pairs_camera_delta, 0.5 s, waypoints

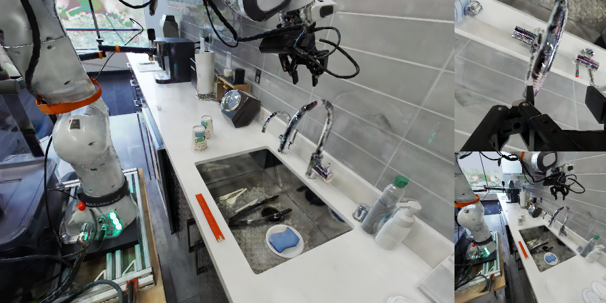R 239 -214 683, 34 66 67, -70 -29 65, 61. Camera 811, 5 -82 -57

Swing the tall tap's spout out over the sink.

done
